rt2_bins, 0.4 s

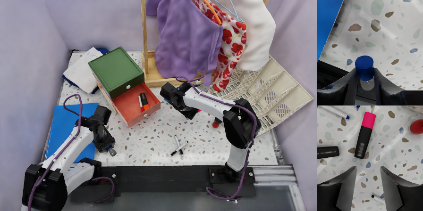R 287 -134 91, 38 -47 -79, -71 -70 8, 44. L 125 252 53, 12 6 -99, 60 -80 3, 27. Camera -157 31 973, 48 -1 -88, -1 -100 1

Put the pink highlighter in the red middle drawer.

0 130 122 123 126 128 115 121 127 128 138 129 128 129 255
